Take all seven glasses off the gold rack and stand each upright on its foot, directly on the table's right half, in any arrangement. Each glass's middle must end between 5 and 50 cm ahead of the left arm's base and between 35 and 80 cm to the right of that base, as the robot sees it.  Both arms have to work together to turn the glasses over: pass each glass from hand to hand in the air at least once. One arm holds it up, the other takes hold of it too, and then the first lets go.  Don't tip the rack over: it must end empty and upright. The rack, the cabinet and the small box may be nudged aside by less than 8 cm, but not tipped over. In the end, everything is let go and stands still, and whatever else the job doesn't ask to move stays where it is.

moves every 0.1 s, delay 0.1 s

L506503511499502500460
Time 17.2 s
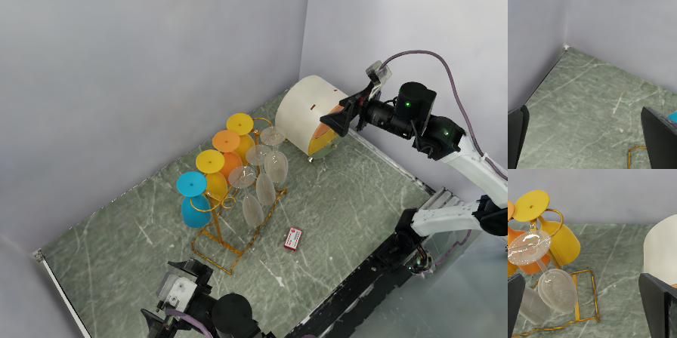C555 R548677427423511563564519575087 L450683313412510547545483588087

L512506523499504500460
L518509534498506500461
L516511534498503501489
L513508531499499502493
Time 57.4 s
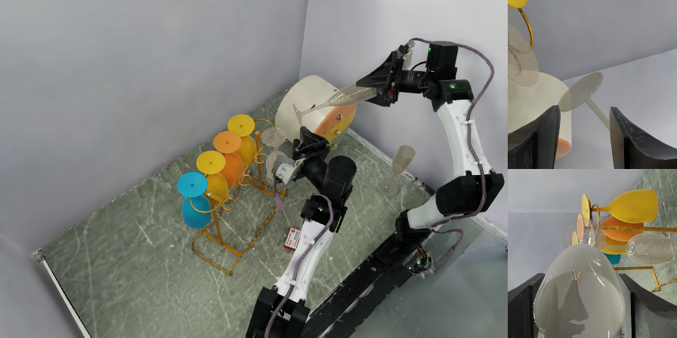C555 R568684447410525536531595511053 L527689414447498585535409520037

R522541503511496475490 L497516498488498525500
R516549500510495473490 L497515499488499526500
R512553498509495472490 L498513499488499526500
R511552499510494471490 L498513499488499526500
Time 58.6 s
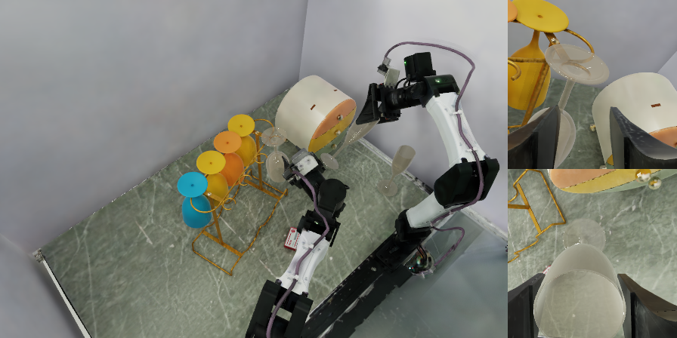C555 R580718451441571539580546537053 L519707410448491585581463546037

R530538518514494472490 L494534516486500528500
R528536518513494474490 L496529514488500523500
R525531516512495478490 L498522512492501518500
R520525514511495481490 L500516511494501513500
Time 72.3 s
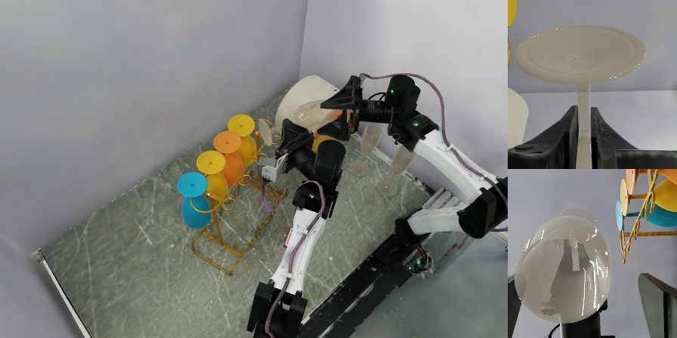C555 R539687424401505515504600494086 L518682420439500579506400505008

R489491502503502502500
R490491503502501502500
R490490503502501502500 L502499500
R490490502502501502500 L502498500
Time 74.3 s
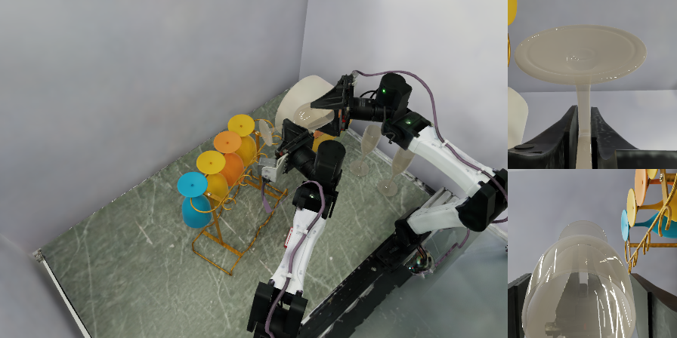C555 R533685425401504517503600496070 L518682420440501580505400505008

R500501500500500500486
R500501500500500500486
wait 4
L500500500500500500530
L500500500500500500530
L500500500500500500527
L500504500
L501505500
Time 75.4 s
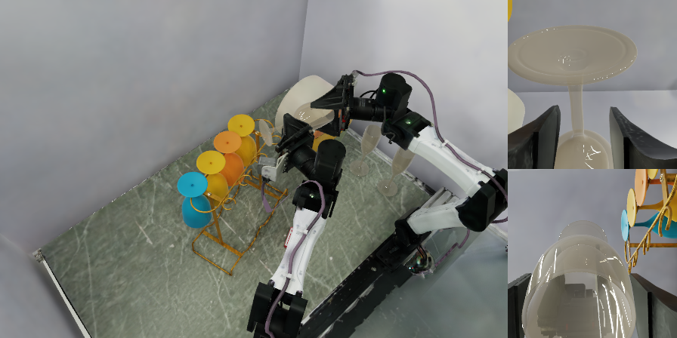C555 R533685425401504517503600497070 L518680420440500580505400504037

L501505500
L500505500
L507505491
L515505482
L517505468497501503500
L518498455496503505500
L495489454494505509500
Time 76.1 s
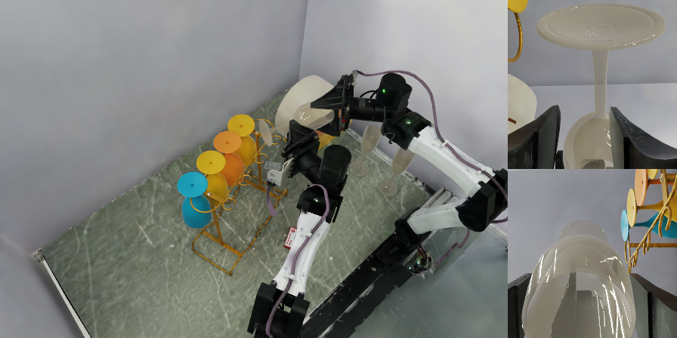C555 R533685425401504517503600497070 L523685417442502581507401508037

L474486460491507514500
R509506495502498497490 L458491470488508517540
R518512490505497494490 L453500479484510521540
R528521482508494490490 L461509487482511521539
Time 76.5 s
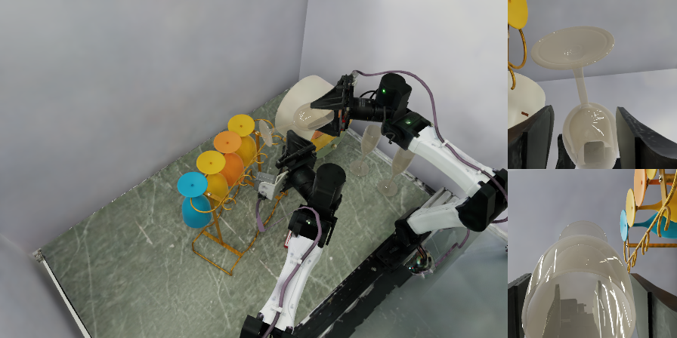C555 R533685425402504517504600498070 L516680404446500584516402511061

R536526476511493487490 L473515491480514521511
R534525472511491487490 L485517494482513519507
R532531470511489485490 L486518494481514519500
R530537470511488482490 L485517492482514519500
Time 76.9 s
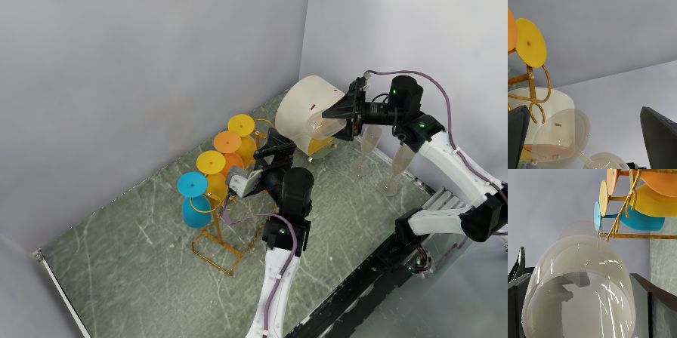C555 R542690422402512517514599509070 L505681400453503588533408521086

R524534475508490485490 L487515493485512516500
R524534473510490484490 L486513490485512517500
R525532471513489484490 L487513490484513518500
R521523474510491487490 L490513492486511515500
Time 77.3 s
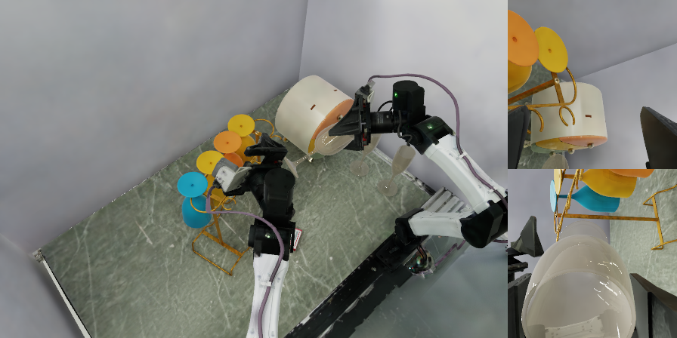C555 R549700418405527513529594519070 L500685398461508592548417527086

R520525476511491486490 L487511491486511516500
R519526477513492485490 L489507490486513517500
R519532478516492482490 L485503487485514519500
R518535477517493481490 L483498486486515520500
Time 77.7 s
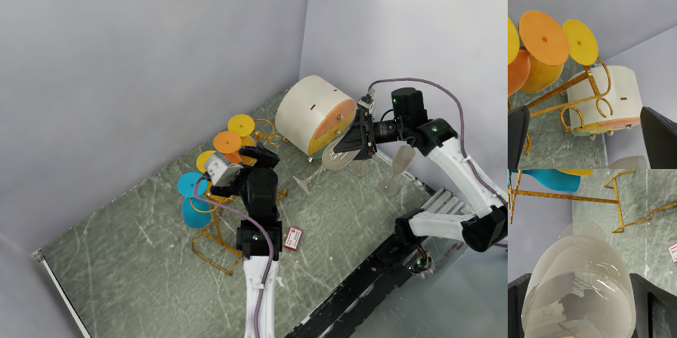C555 R554709413409539511541586531070 L495692395469517593562429534086

R518538477517493480490 L484498485486516521500
R518542479517494479490 L484502486485517521500
R519546482516495477490 L483507487484517522500
R520546484516495476490 L482509488484517521500
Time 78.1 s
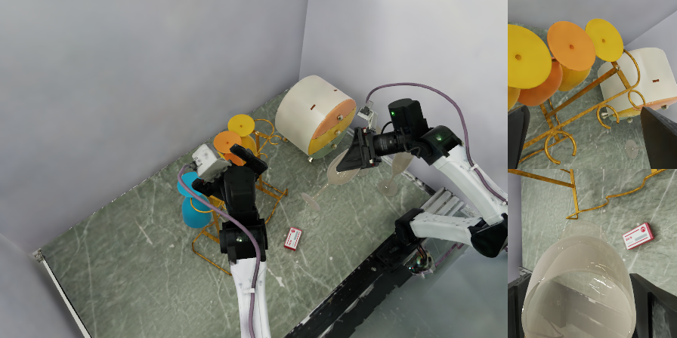C555 R557717407416552514552570549070 L487692390476524594577446534086

R521544486516496476490 L481514490483517521500
R522543488516497476490 L480518491482517521500
R524540488516497477490 L478519490482517521500
R525538490516497477490 L477518489483518521500
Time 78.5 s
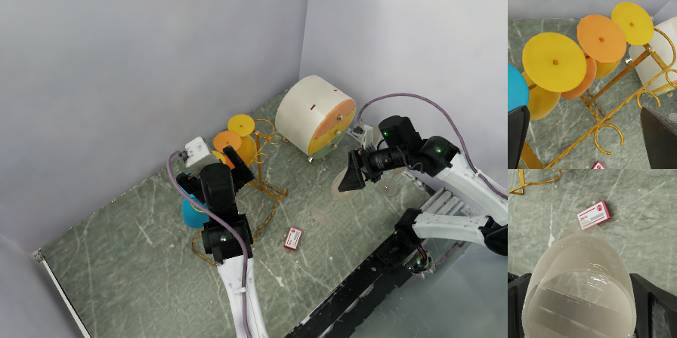C555 R560728402427566518560549563070 L478696386483534592589466529086

R526536491517498477490 L475517488483518521500
R527536492517498476490 L474517487484518521500
R526535494516500478490 L477516488485517520500
R525532498514502480490 L481516489487515517500
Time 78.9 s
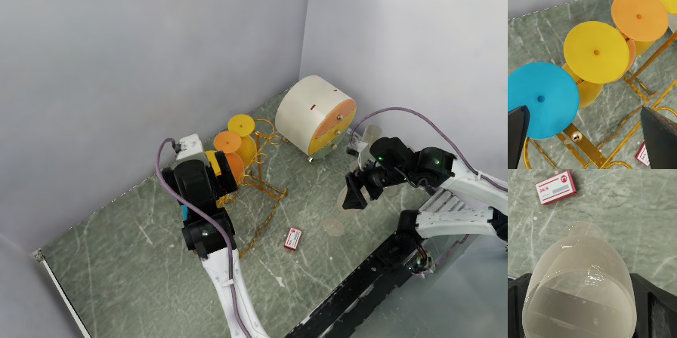C555 R564738396438575524560526575070 L467700381488545588597487520086

R523528501512504484490 L485513491489513514500
R520521503510505487490 L489510493492511511500
R517518505507505490490 L491506495494508508500
R515515505505505492490 L494504496496506505500
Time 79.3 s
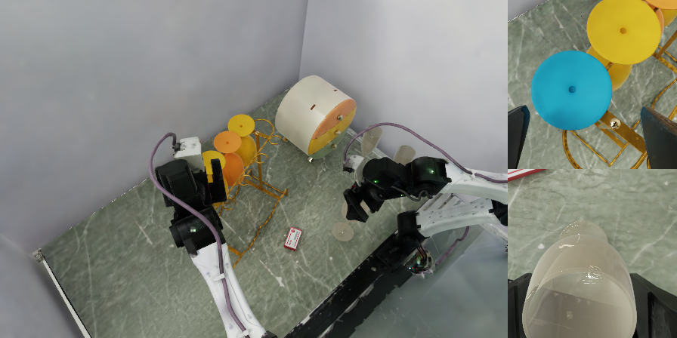C555 R568745394448579531561509579070 L461704378491553585599501510086

R513515505504505493490 L496501498497504504500
R512514503504503494490 L496501498498503503500
R511513502503503495490 L496500499499503502500
R510512502503503495490 L495501499499503502500
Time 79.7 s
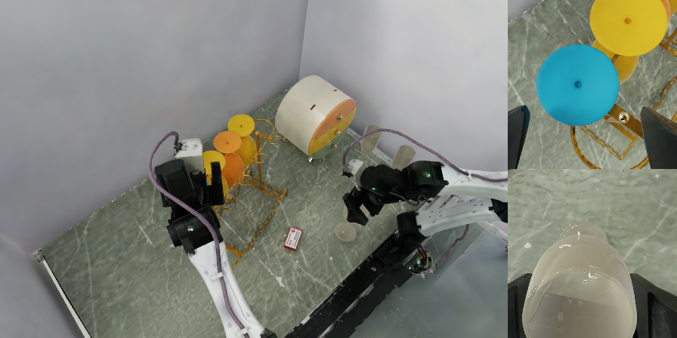C555 R569748394452581534562504578070 L460705377492555583600505507086

R508509503503503496490 L495500499
R507506503502502497490 L496500500
R506504504502503497490 L497499500
R506503504502503498490 L498498501
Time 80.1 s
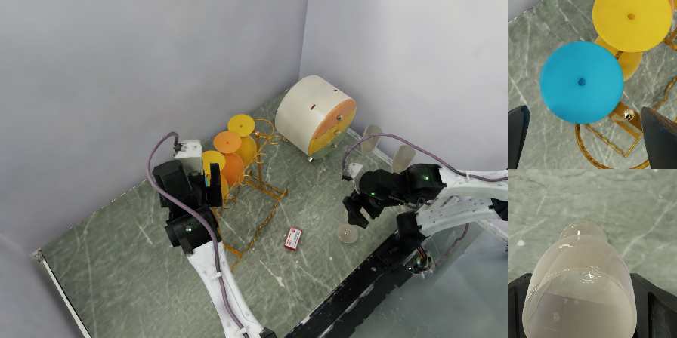C555 R570750394453581535562502578070 L459705376492555583600506505086

R506502504502502498490 L498498501
R506502504502502498490 L498498501
R505502503 L498499500
R505502502
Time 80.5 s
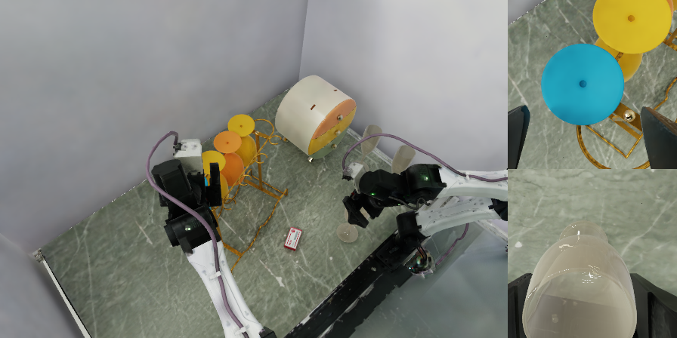C555 R570750394454581537563501578070 L459705377493555583600507505086

R505502501
R504502500
R504502499
R503502499
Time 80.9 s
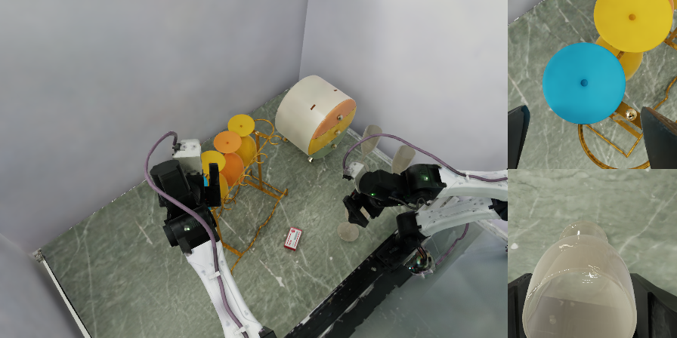C555 R571751395455581538564500577070 L459705376493555583600506504086

hold
hold
hold
hold
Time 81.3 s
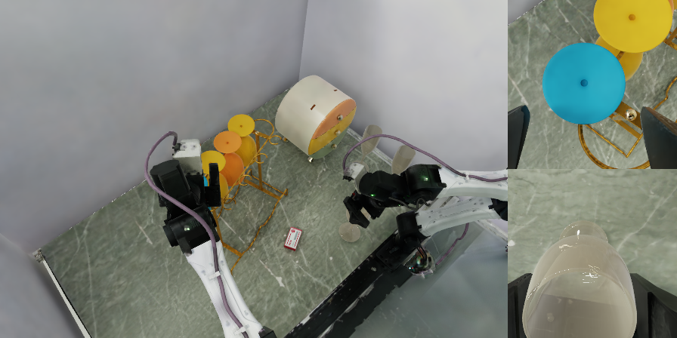C555 R572751394456582538564499577070 L459705376493555583600506504086

hold
R500504499 L500505507500500501500
R500507499501500500490 L499509512499500502500
R500508499 L499509513
R498507499 L497510515500499503500
R497505500502501502490 L499508515501500504500
R495504501502501503490 L501507514502500504500
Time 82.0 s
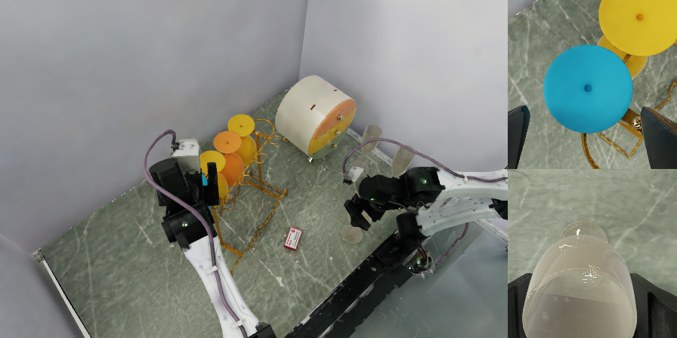C555 R573754394458582538563497577070 L457707378493557582600506504086

R495504501502501503490 L501509514501500503500
R496505501 L500513513
R496505501 L500512512
R496505501 L500512511
